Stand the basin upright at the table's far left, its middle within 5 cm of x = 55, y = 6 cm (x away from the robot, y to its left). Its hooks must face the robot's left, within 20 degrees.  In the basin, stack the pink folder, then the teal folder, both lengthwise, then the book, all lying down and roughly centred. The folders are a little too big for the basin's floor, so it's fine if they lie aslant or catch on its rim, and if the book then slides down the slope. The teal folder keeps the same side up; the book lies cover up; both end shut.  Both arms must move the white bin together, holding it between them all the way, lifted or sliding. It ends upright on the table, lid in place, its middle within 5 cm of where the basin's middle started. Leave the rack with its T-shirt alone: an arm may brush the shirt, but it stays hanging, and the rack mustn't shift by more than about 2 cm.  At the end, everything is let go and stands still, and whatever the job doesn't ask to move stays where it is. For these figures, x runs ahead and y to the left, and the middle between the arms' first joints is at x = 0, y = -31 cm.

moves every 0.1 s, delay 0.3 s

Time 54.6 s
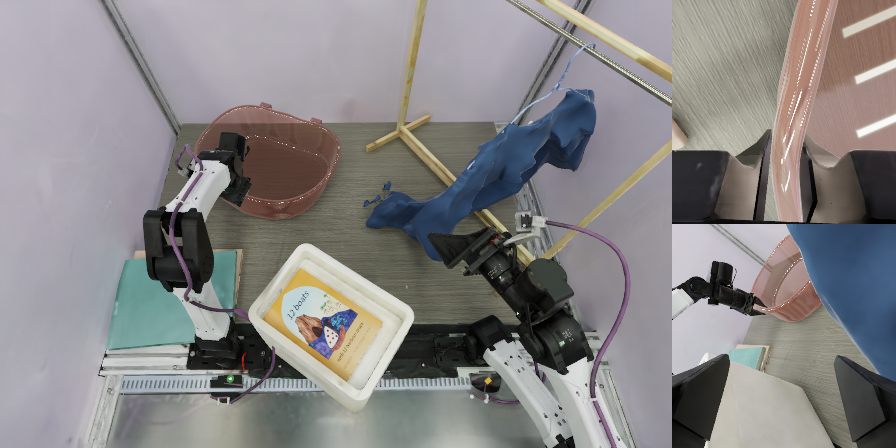C560 R550662340451505587562572531089 L425715397465588532539483590018

L479501497498465505490
L482501495498474505490
L483501491497481506490
L484501488497489506490
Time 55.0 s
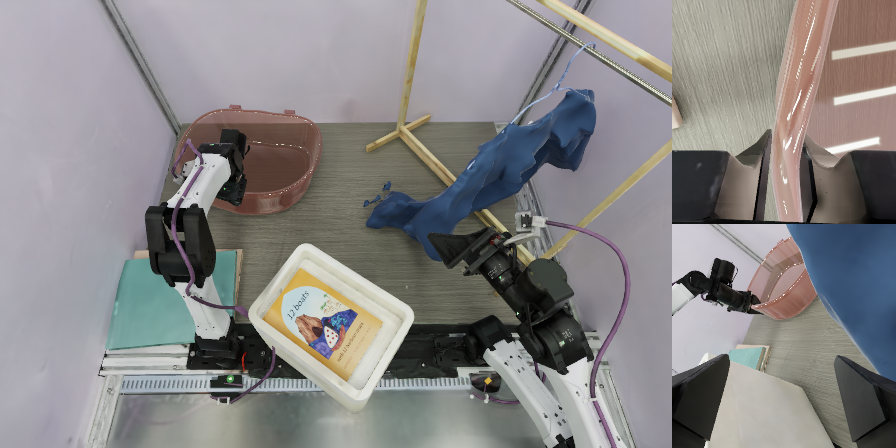C560 R550662340451505587562572531089 L423713396459589522514483597018

L485501488496492506490
L486501490496494506490
L486501490496495506490
L487501491497496506490
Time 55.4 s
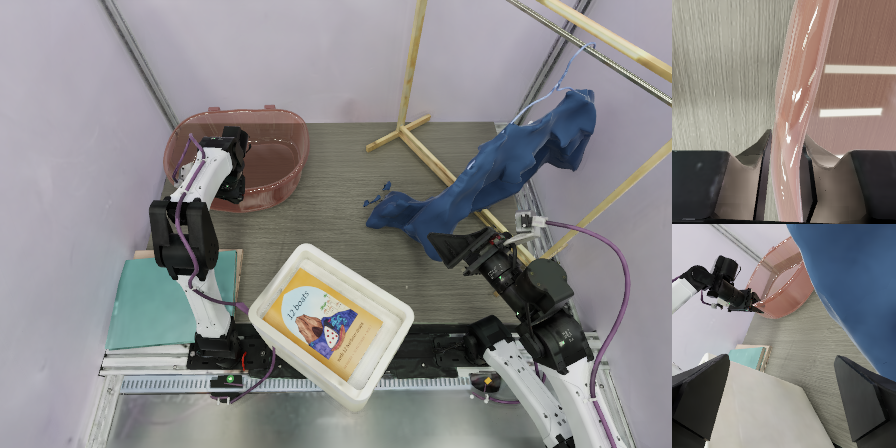C560 R550662340451505587562572531089 L422713397456589515496482598018

L489501493497498506490
L492502495497499504490
L496502497498500503490
L498502498
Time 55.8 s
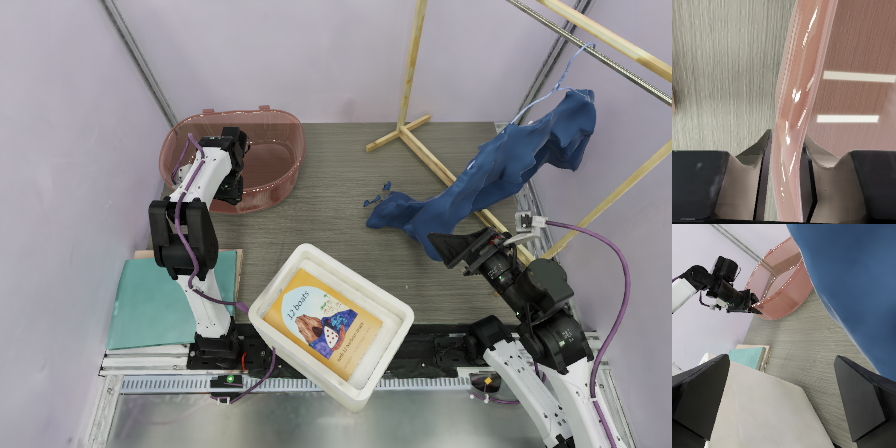C560 R550662340451505587562572531089 L420713396454588512493483598018

hold
L501501499
L502501499
L502501499
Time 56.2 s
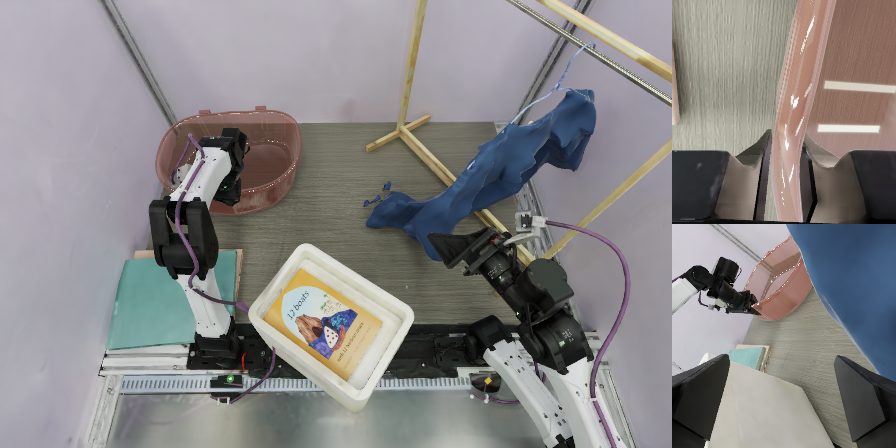C560 R550662340451505587562572531089 L418713395451586510492484598018

L502501499
L502501499
L501501499
L501501499
L501501499
L501501499
L501501499
L501501499
L501501499
L501501499
L501490497499500499540
L501479495499500499540
L496464487500501498537
L491450480502502496500
L484454469504503493500
L482458462506504491500
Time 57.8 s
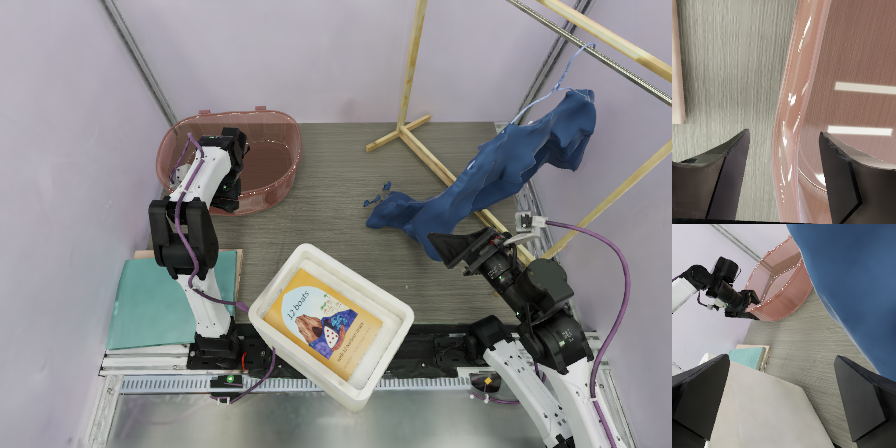C560 R550662340451505587562572531089 L418712394450586509492486599055

L483469460506506489500
L493485470503506490500
L497494475504508488500
L498498475506509486500
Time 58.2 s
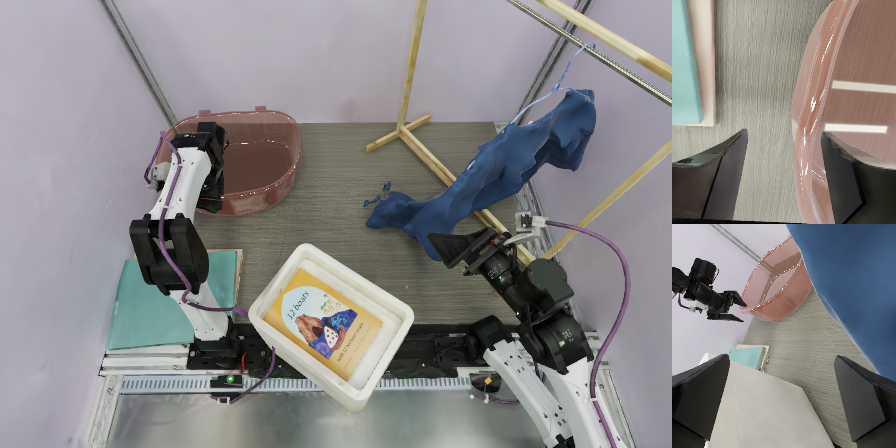C560 R550662340451505587562572531089 L412701387452587510491484598057

L495497468508510484500
L497490479510508487500
L498489482513511487500
L499494482513513485500
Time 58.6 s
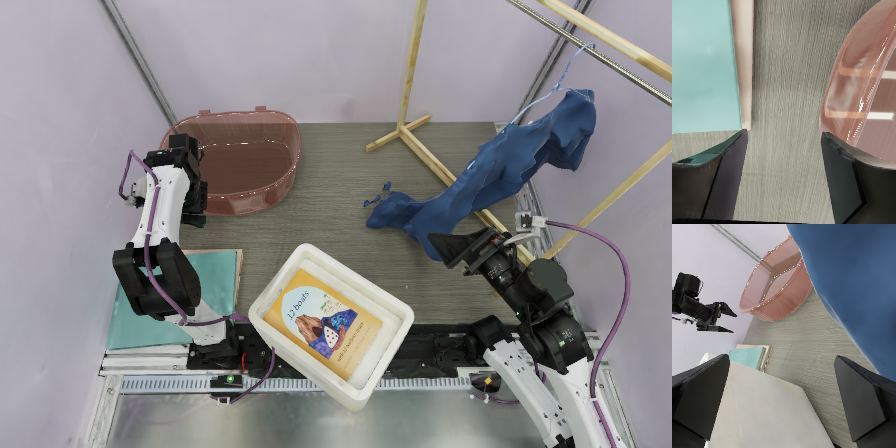C560 R550662340451505587562572531089 L406698372460591511493485599057

L498499477513513483500
L494496473514513483500
L497494475516515484500
L497495474516516484500
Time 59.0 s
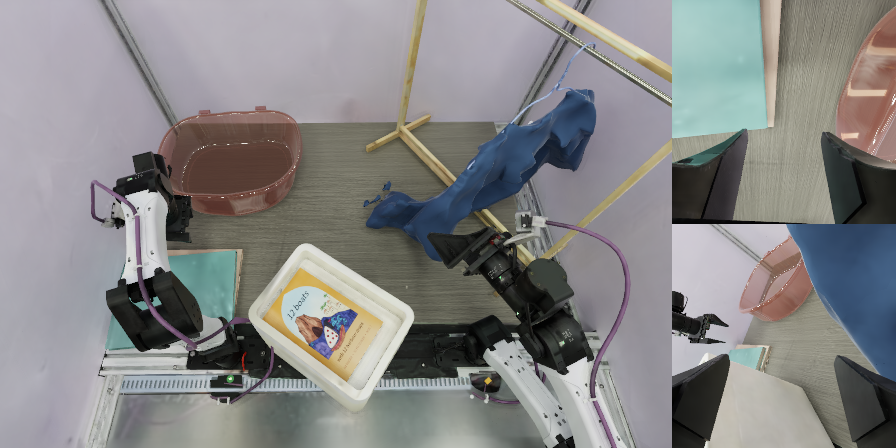C560 R550662340451505587562572531089 L401697361470594518494480598057

L498497473516515486500
L501498471516515488500
L504499469515515489500
L508496481514514492500
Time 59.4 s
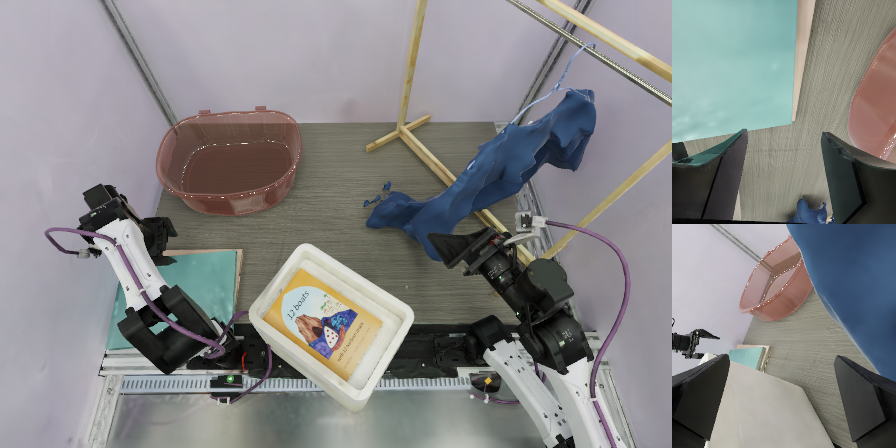C560 R550662340451505587562572531089 L395697350482595525493473596057

L509497481514513493500
L511500478515512494500
L511502470516510494500
L509499478514508496500
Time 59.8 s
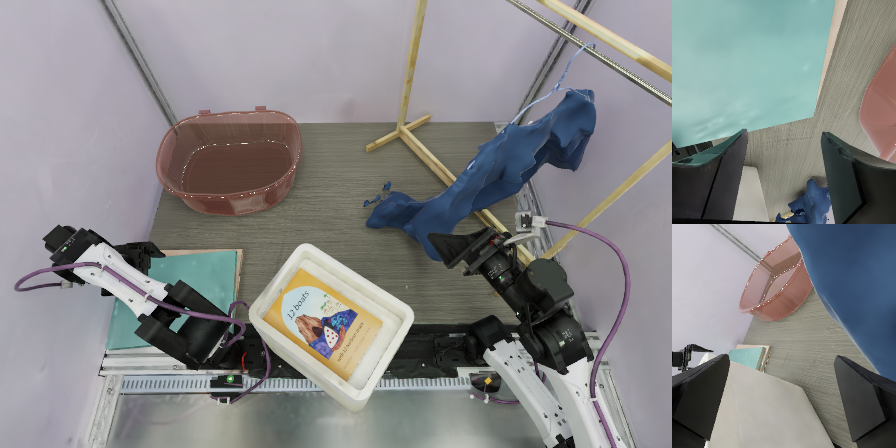C560 R550662340451505587562572531089 L391698336493594533492467594057

L512500481516509497500
L514502481517509498500
L515505473519507498500
L512502482517507500500
